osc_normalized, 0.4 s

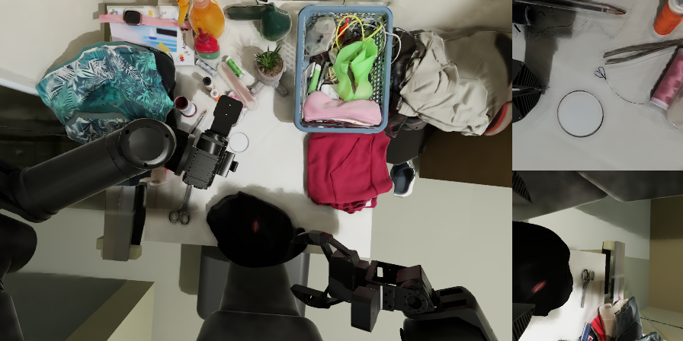R 137 -48 151, -8 86 -50, 100 9 0, 94. L 343 124 14, 0 0 -100, -30 -95 0, 1. Camera 348 36 706, -4 -1 -100, 8 -100 1

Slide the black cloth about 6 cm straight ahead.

[0.000, 0.000, 0.000, 0.000, 0.000, 0.000, -1.00, -0.001, 0.003, 0.440, -0.001, 0.000, 0.000, 1.00]
